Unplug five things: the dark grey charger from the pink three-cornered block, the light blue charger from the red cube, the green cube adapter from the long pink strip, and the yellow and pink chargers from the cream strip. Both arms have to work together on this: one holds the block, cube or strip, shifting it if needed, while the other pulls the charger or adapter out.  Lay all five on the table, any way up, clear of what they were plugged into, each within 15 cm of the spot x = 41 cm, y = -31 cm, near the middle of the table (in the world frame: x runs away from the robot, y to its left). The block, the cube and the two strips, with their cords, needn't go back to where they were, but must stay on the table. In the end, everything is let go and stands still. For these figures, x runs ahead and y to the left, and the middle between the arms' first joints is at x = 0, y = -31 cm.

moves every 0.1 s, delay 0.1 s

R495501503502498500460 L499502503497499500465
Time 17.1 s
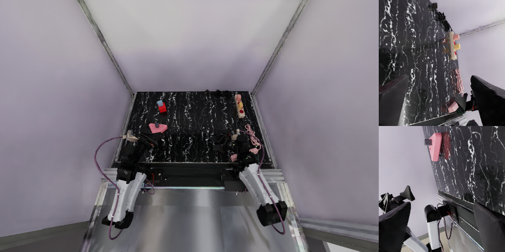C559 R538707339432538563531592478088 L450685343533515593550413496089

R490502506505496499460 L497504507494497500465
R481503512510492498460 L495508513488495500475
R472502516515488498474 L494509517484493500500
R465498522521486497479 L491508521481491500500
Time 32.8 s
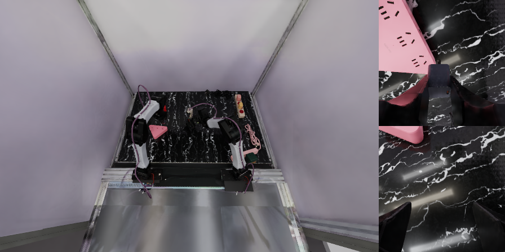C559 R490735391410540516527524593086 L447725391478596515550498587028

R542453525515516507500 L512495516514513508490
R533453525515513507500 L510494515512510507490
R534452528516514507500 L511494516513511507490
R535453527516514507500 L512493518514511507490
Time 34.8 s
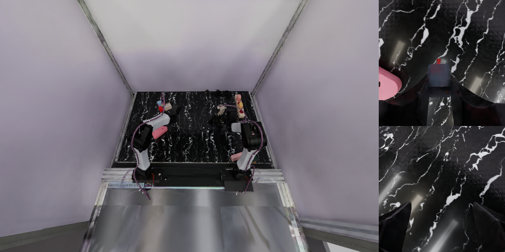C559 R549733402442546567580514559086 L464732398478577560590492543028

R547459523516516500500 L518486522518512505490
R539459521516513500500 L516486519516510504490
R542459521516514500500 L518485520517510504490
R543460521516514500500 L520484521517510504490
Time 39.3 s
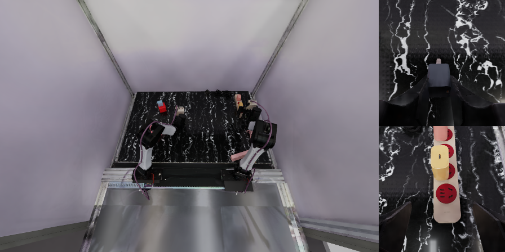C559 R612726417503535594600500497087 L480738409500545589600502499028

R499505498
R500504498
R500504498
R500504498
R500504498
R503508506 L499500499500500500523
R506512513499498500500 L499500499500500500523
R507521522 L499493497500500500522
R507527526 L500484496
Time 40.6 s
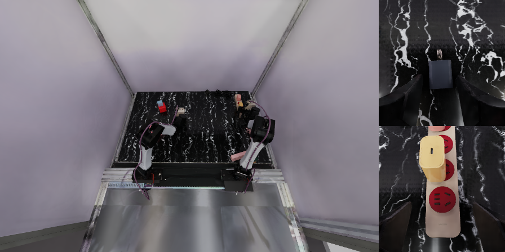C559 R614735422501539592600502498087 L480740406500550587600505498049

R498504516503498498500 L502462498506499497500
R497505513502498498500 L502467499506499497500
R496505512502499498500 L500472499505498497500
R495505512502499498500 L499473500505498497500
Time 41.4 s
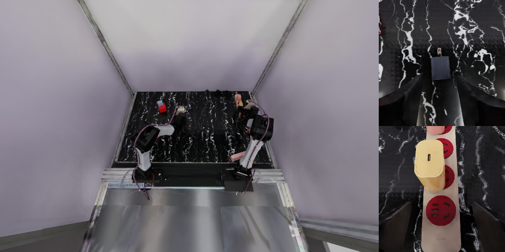C559 R614738426501538592600502499087 L480732403501551586600505496049

R497501509503499498500 L500475504506497496500
R497500508503499498500 L500475506507497496500
R497501507 L500475507507497496500
R497501507 L500474507508497495500
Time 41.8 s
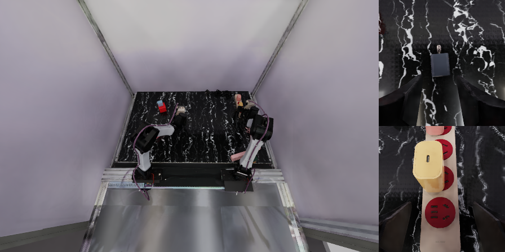C559 R614738426501537593600501499087 L480732402501552585600506496049

R497501506 L500474507508497495500
R497500504 L501476507507497496500
R499498503 L501482506506497496500
R501498501 L501491505504498498500
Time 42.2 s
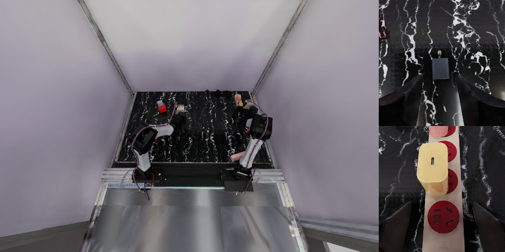C559 R613739428500536593600500500087 L480727403501548588600504497049

R502500500 L502497504
R502501499 L502499503
R502501499 L502500501
R502502499 L502502501
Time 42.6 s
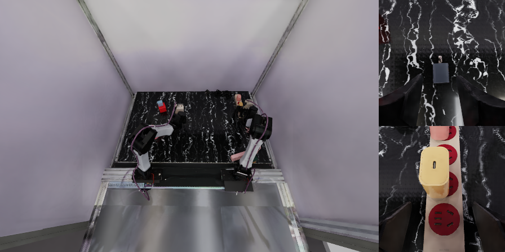C559 R613738428500535594600500500087 L480725404500546589600502499049

R501502499 L501503500
R502502499 L501503500
R502501499 L500504499
R501502499 L500504499
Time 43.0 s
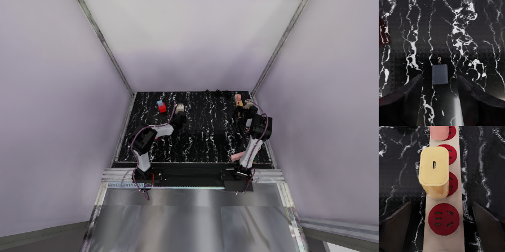C559 R613738428500535593600500500087 L480725405500545589600502499049

L500504499
L500504499
L500504499
L500504499
L500504499
L500503499
L500503499
L500503499
L500503500
L499502500
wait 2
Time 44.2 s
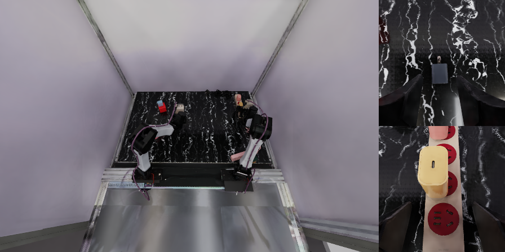C559 R613739428500536593600500500087 L480726404500546589600502499049

hold
R501501499499501500460 L500500500500500500514
R502501500499502500460 L500500500500500500514
R502501500499502500460 L500500500500500500510
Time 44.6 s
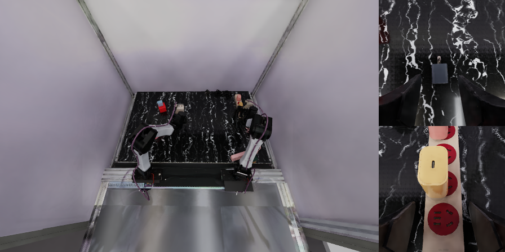C559 R613739428501536593600500500062 L480726404500546589600502499057

R501501500499501500460
R500501500500500501460
R500501500500500501460
R499491499500500501460
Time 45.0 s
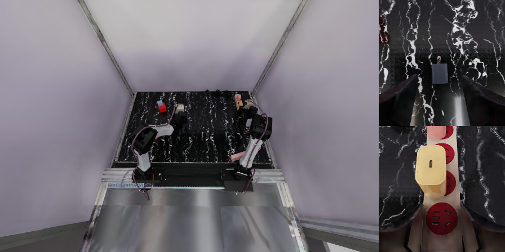C559 R613739428501536593600499499047 L480726404500546589600502499062

R499481499
R493470492
R486459486
R484456484
R476457479503499500490
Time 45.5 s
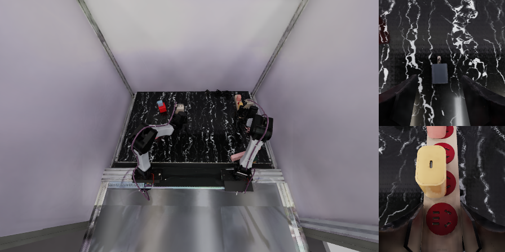C559 R612737426502540591600500498046 L480726404500546589600502499062

R470458477506499499490
R466459476508498499490
R462460476510497499490
R461463477511497499490
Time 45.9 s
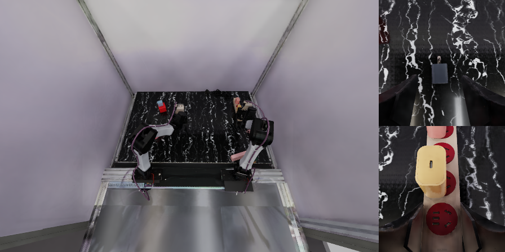C559 R606734416503546589600501496046 L480726404500546589600502499062

R463465478512497499490
R463467479513497499490
R463469479514497499490
R464470480514497499490
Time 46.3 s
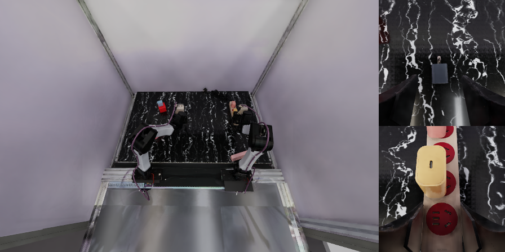C559 R596734405502548588600500498046 L480726404500546589600502499062

R463471479514497499490
R463472479514498500490
R464473480514498500490
R464474479513498501490
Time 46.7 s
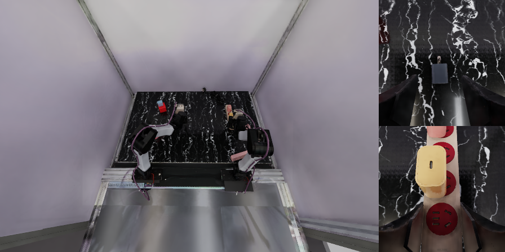C559 R585735396502547588600498499047 L480726404500546589600502499062

R465475479513498501490
R466476479513499502490
R466478478513499502490 L501500498497500500500
R466479477513499503490 L502500496494500500500
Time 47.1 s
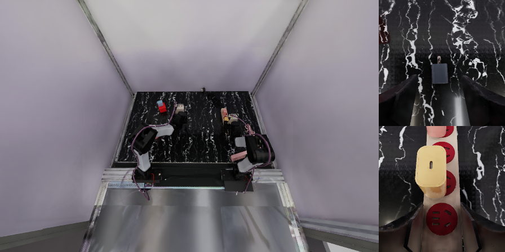C559 R575735386501546589600497501046 L480726404500546589600502499062

R468480478512500503490 L503499495492500499500
R467480477512500503490 L505500491488500499500
R467481476512501504490 L505502487484499499500
R469482476511502504490 L505503485482499499500
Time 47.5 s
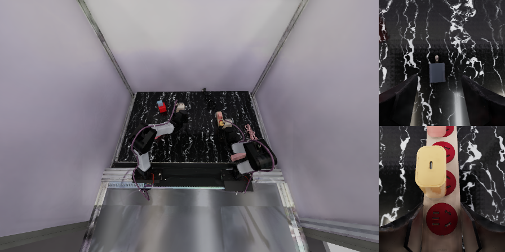C559 R565736377499545589600495504046 L482725404500551586600502499062

R470483475511502505490 L505505481480499499500
R471485476510503505490 L505509476477499500500
R473486476509504505490 L504513474476499501500
R473488474508505506490 L506514471474499502500
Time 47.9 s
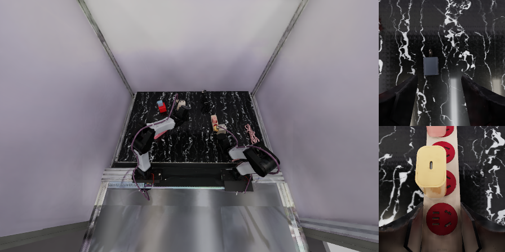C559 R554736368496543590599493507046 L485722403501562579600499499062

R474489473508505506490 L506515468473499502500
R477490473508506506490 L506513466474498502500
R477492473507506506490 L507511462473498502500
R478494473506507506490 L508510458472498502500
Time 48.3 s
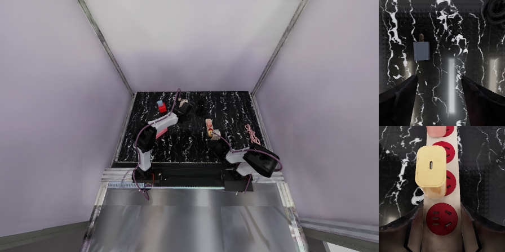C559 R543737358494541591599493510046 L489722398501576565600499500062

R481493479506508506490 L507509460474498502500
R480492482506508506490 L510508454474498502500
R479491484506508506490 L512507448473497502500
R482491485506507506490 L513505449474497502500
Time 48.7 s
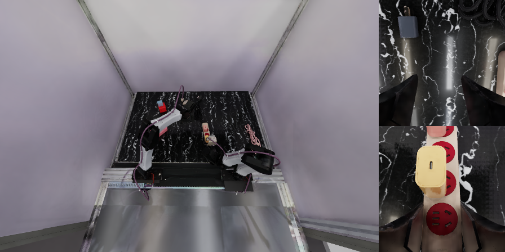C559 R536738349494540591599493510046 L494722391501587549600498500062

R485492487506506505490 L514503447477497503500
R490493489505506504490 L513503446479497503500
R490494489505506503490 L514502444480497504500
R493494491505505502490 L510501454483497503500
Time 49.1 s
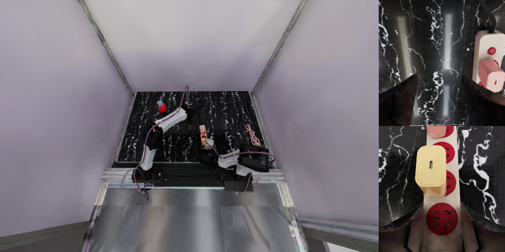C559 R530739344494539592600496508046 L502721379502594534600498500062

R494495492504504502490 L510501456485497503500
R496496493504504501490 L510501455486496504500
R495496492504503501490 L513500452487496504500
R496496493504503500490 L510500460489497504500
